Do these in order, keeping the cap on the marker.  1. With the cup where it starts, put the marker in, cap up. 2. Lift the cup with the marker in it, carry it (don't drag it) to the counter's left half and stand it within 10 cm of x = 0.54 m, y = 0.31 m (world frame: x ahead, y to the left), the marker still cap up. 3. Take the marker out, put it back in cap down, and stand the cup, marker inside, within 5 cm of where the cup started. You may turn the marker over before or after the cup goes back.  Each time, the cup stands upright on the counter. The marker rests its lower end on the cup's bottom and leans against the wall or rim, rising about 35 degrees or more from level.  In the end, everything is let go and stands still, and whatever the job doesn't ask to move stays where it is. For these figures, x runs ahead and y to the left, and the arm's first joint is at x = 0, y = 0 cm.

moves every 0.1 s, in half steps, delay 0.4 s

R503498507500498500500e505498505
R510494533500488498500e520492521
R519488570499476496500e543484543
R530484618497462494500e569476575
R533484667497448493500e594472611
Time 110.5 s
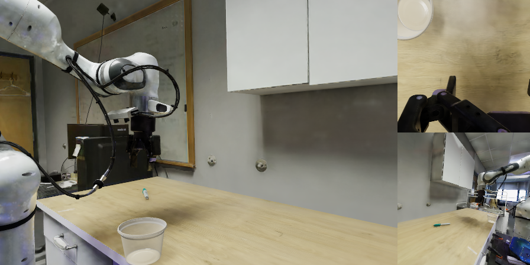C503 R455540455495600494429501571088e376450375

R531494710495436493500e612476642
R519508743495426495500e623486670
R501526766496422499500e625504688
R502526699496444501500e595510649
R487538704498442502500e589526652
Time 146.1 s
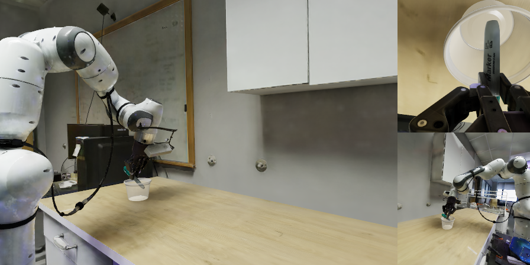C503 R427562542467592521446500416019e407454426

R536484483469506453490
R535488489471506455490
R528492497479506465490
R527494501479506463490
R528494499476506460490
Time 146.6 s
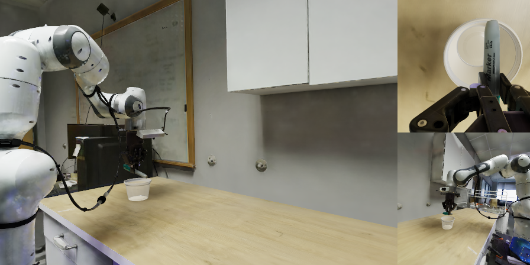C503 R429555538495600503447499415019e403453426

R528492497476504458490
R522492500478504457490
R521492502483504464490
R519492505489504472490
R518490507494504481490
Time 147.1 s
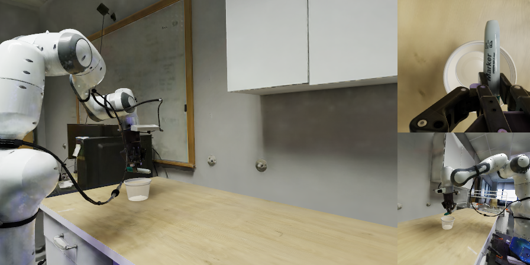C503 R433553536518598486446498416019e401455431

R517490505497506486490
R515488505500506490490
R515488503500504490490
R511490504500504490490
R507492503501502494490
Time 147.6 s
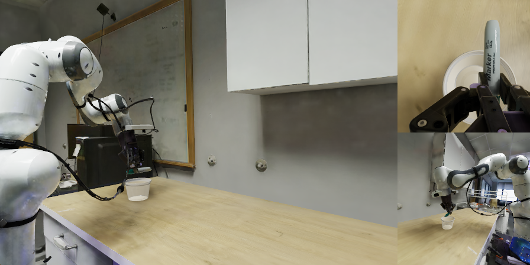C503 R435554535534591475446497416019e400459437

R502496502
hold
hold
hold
hold
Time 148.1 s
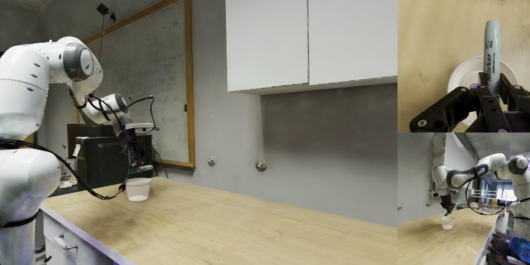C503 R436552535537589475445499417019e399459438

R502500498494500491490
R504500497489500484490
R504504497483500473490
R502508500477500466490
R503526504477500464490
R503544506477500464490
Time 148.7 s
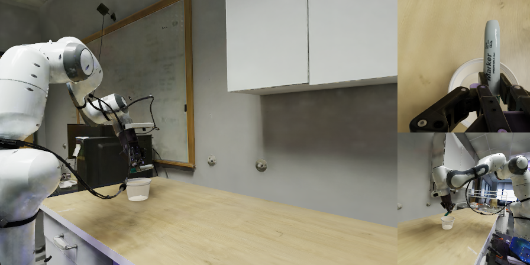C503 R437552535540588473445500417019e399460438

R503564507481500473490
R506574509486502480490
R507566507492502489490
R509554506497502494490
R507532505
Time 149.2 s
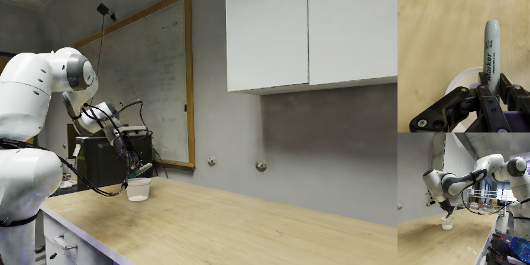C503 R437555533557573463445500416019e396465446

R505516507
R501506508
R501502508
R501502506502498502514
R501504506500498502514
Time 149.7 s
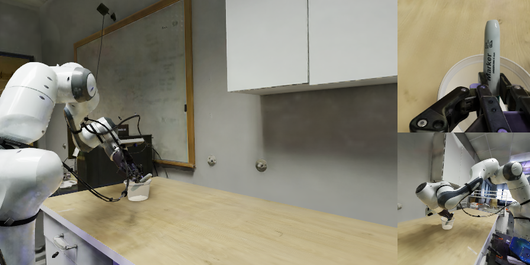C503 R438567533562566458444499417019e395472453

R501504504500498502514
R501504504500498502507
R501504504
R499504504
R498504502
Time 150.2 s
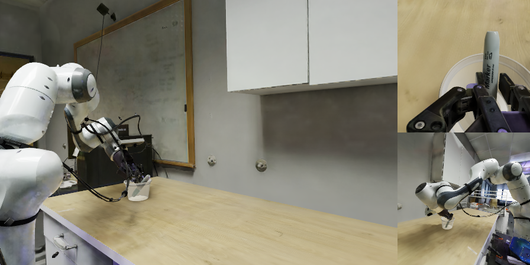C503 R438567534562566458444500417029e395472453

hold
hold
hold
hold
R494490501505500507500
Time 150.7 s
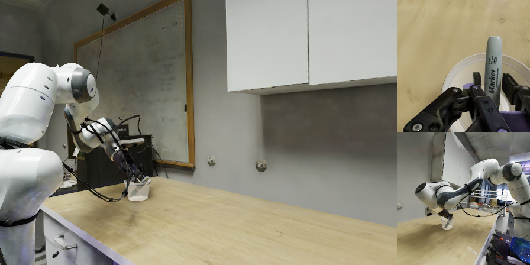C503 R438567534562567459444500417033e394473454

R491478504511500514500
R485460507517502525500
R485442505521502535500
R489440508522502543500
R495446507523502547500
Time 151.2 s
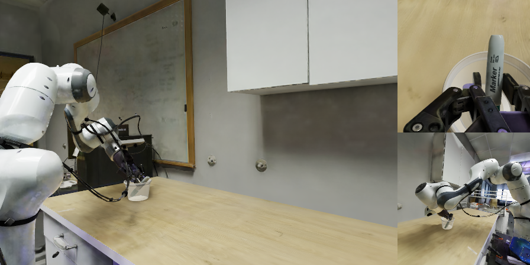C503 R438567535562567459445500416033e394473454

R502464510521504549500
R506482513517504550500
R510494519515504550500
R511498526515504550500
R510498531513504546500
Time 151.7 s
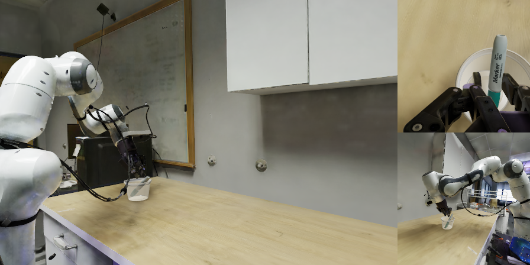C503 R436559540544584469444498417033e398467448

R508498533512504543500
R504500532511504537500
R497504525507502525500
R496504523504502522500
R492504522504502522500
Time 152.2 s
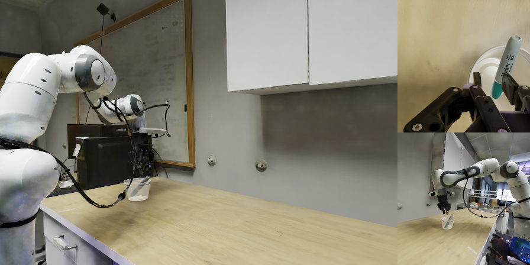C503 R440557544516596477444489418033e406466445

R494502521504502524500
R497500515504502522500
R500498510502502520500
R498496509501500518500
R493496505499500514500
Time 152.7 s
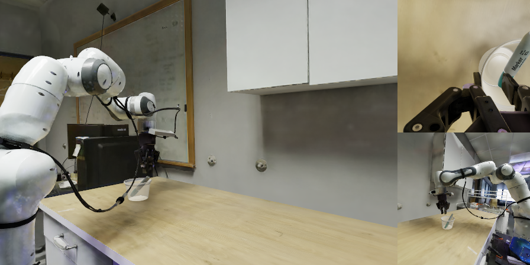C503 R442558548501598482444486418033e411468446

R490496500498500511500
R487498498496500509500
R485496495495500507500
R487496494495500507500
R487496494497500507500
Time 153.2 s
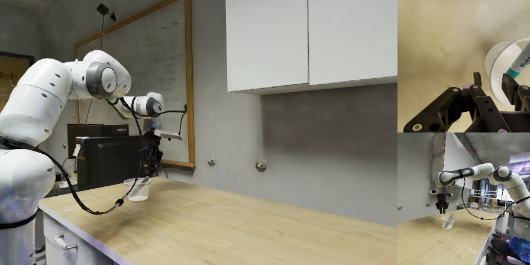C503 R444558551493599486445484418033e414470448

R491496496
R495498497
hold
hold
hold
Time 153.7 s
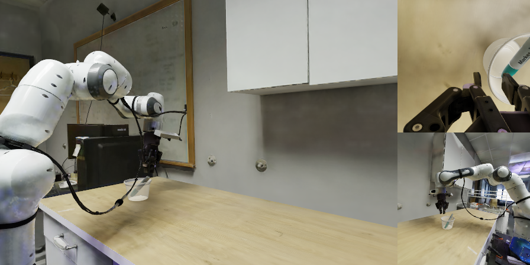C503 R442558551491598485446482418033e414471448

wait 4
R499520496
R497542493
R494560491
R494570489
R494558491
R497540493
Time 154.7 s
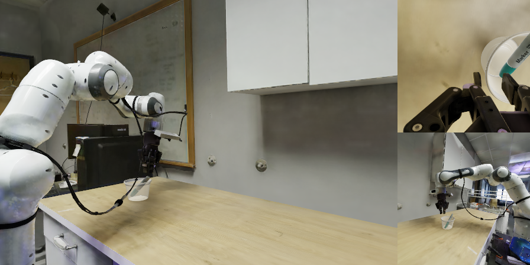C503 R442558550489598484446480418033e415471448

R499520494504500497467
R499508496504500497468
R500504498504500497470
R500504498504500497480
R500504498504500497489
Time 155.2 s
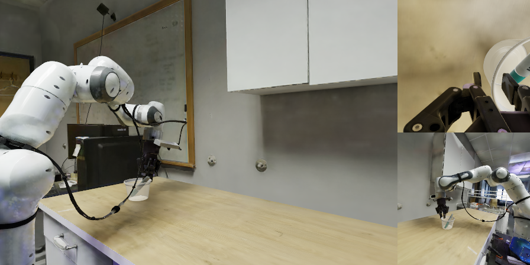C503 R441567549488598482446479419031e415473449

R500504498504500497495
R499504496504500497495
R499504496504500497495
R499504494
R501504494
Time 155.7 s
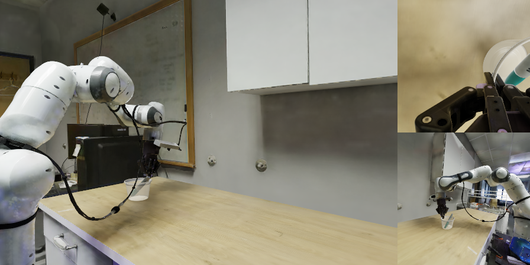C503 R441568549488598482446479419006e415473449

R501504494
R501504494
R501482494
R501460496
R501438496
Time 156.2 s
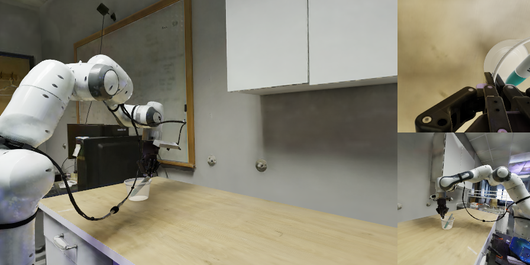C503 R441568549489598485446482418006e415471448

R501416496
R501416496
R502424498
R502446500
R500466502
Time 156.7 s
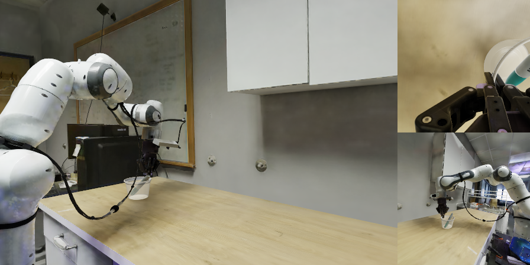C503 R441565549490598486446482418006e414470447

R500476502
R500480502
R501480504
R501480504
R501482506
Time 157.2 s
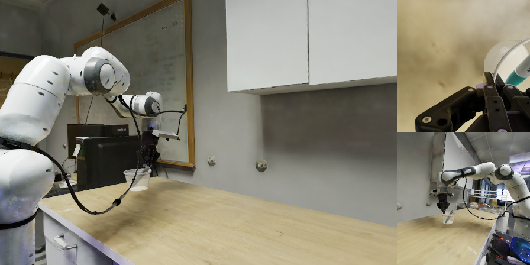C503 R441557548490599486446483418006e413468445

R502486510
R502494510
R502500510
R501504506
R501504504
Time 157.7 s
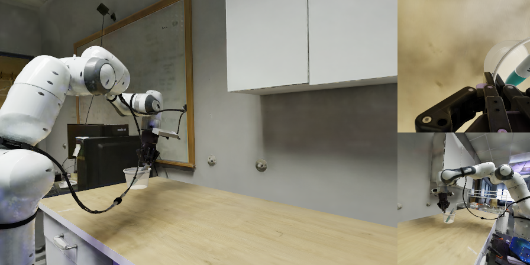C503 R440555547490598484446481418006e413468445

hold
hold
R500496498
R500496498
R499498496
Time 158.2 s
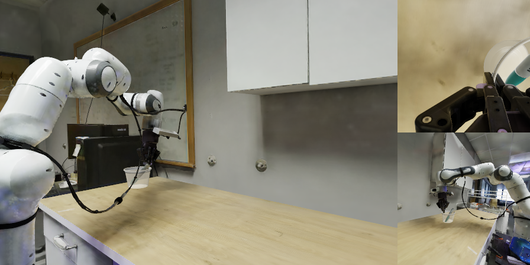C503 R441555549489598484446481418006e414469446

R499498496
R499498496
R499498496
R499498496
R499498496
R499498496
R499498496
R499498496
R508498488500502498495e501494494
R537494467497506496495e503484481
R577488433497510494495e507470460
R620482388496516491495e508452435
R655476339496522489495e509436407
R675474291496526489495e502422380
R624482335498516490495e496438403
R617486309498518488495e483434389
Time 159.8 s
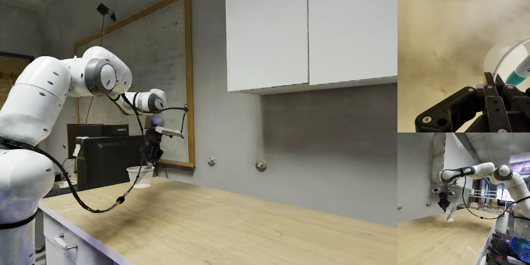C503 R447554545490598483442481421006e414467444

R609492274498522488495e468434374
R609500223498528488495e454432352
R575502283502520491495e457448380
R554506264505520493495e441452371
R525516253505522495495e424458368
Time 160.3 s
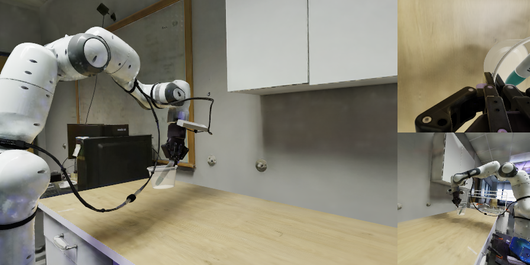C503 R476548512491598481428480433006e416458428

R503530231505526495495e409464358
R491526300505516495495e425476390
R470532314509516496495e417484391
R451538334509514496495e410492399
R441548336509514496495e404498402
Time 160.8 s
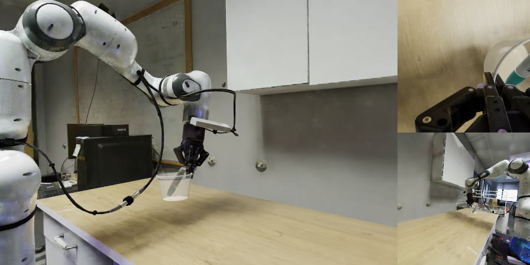C503 R491548466487597481416479450006e410449407

R438550351511514496495e406504410
R442542387511510496495e415508426
R458528428509504492495e433508447
R481514463504498491495e455506468
R499506484502494489495
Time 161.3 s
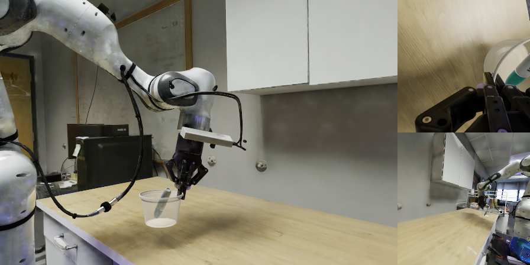C503 R485555429480597488410477463006e397446389

R511504492500494490495
R517504493498494490495
R519504492498494490495
R519504490498494490495
R513502492497494493495
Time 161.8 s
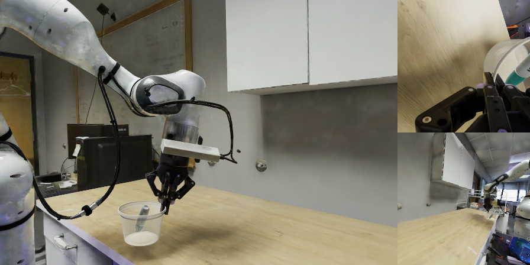C503 R476559418478597495408477468006e388447380

R507502493
R503500495
hold
hold
hold
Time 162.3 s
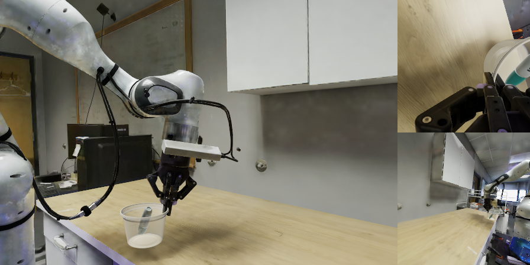C503 R478559417481598493408480466006e388447380

hold
hold
hold
R500516500
R500532500
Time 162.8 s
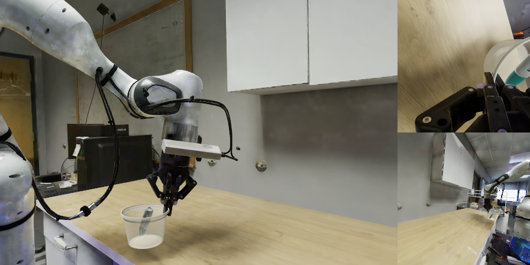C503 R478559417483598493408481465006e387447380

R500548500
R502556500
R504552499
R506544499
R508532499
R508522499
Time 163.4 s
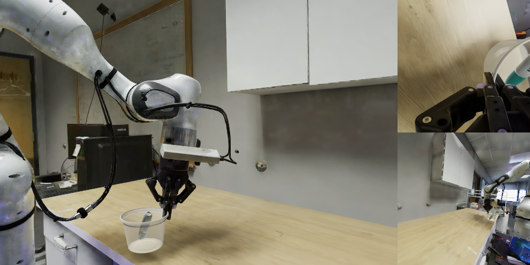C503 R478562417483598493408482465006e387447380

R507514497
R507512497
R507512497500502502527
R507512497500502502527
R507512497501502504525
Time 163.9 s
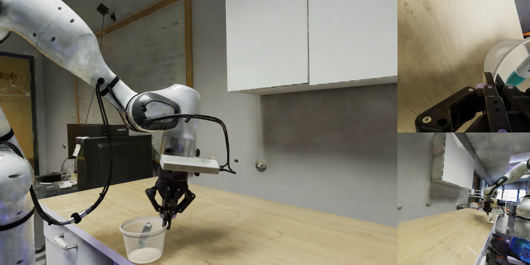C503 R477568417483598493408482465006e390447382

R506510499501502504516
R504506501500500502508
R503500506
R503496507
R503494507
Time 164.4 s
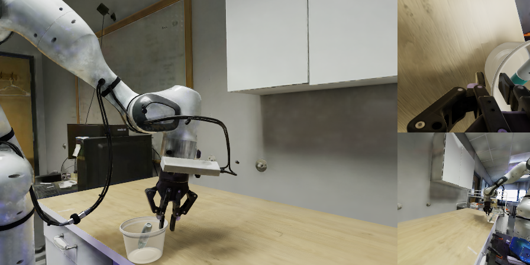C503 R478569417483598493408482465028e391447382

R501494508
R499496506
R496498503
hold
R500474500
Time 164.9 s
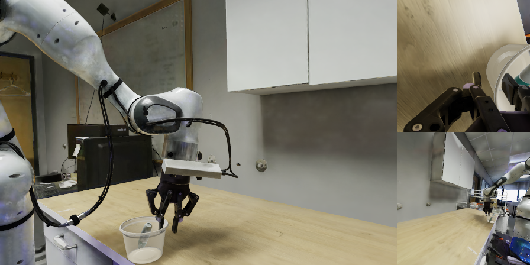C503 R478570417483598493408481465032e392446383

R505450503
R509410504500500502514
R507380505500500502514
R503368504500500500540
R496368503500500500540
